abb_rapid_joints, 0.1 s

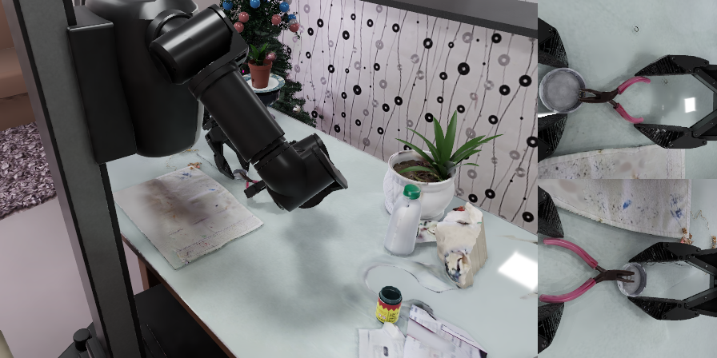R joints -26 -42 65 -105 -9 21 40, 291 16 12, -5 70 -71, 99 10 3, 69. L joints 8 47 -24 -108 -1 14 -54, 294 126 12, 5 -70 -71, -100 -8 0, 48. Camera -358 -986 803, 48 70 -53, 82 -57 0
T_ROB_R: MoveAbsJ [-26.0,-42.5,65.2,-105.3,-8.6,21.1,40.4], vmax, fine, tool0;
T_ROB_R: g_MoveTo 68.7;
T_ROB_L: MoveAbsJ [8.0,46.5,-23.7,-108.0,-1.5,13.8,-54.2], vmax, fine, tool0;
T_ROB_L: g_MoveTo 48.1;

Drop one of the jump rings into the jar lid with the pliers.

T_ROB_R: MoveAbsJ [-26.0,-41.9,65.3,-105.4,-8.6,21.3,40.4], vmax, fine, tool0;
T_ROB_R: g_MoveTo 64.1;
T_ROB_L: g_MoveTo 39.9;
